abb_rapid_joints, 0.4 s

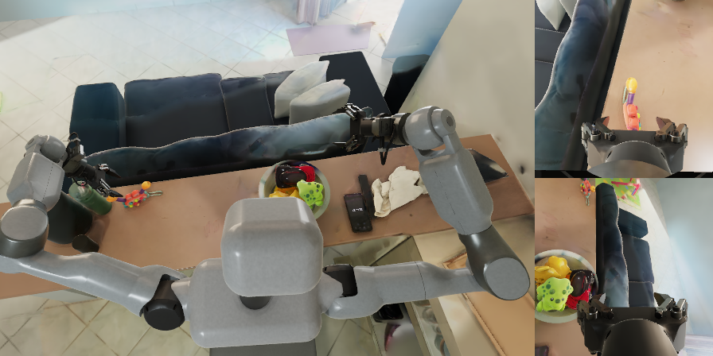R joints 120 18 -119 103 45 -16 -72, 462 -260 424, 53 49 -70, 79 1 61, 89. L joints 95 33 -34 -67 -61 -7 77, 441 498 142, 4 -41 -91, -96 -28 9, 89. Camera -98 -22 1190, 46 -3 -89, -6 -100 0
T_ROB_R: MoveAbsJ [120.5,17.7,-118.8,103.3,44.9,-16.1,-72.0], vmax, fine, tool0;
T_ROB_R: g_MoveTo 88.9;
T_ROB_L: MoveAbsJ [95.1,33.4,-33.8,-67.4,-60.6,-7.3,76.6], vmax, fine, tool0;
T_ROB_L: g_MoveTo 88.7;

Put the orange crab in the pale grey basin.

T_ROB_R: g_MoveTo 89.4;
T_ROB_L: MoveAbsJ [96.5,33.5,-34.0,-68.6,-60.4,-7.2,74.6], vmax, fine, tool0;
T_ROB_L: g_MoveTo 60.5;
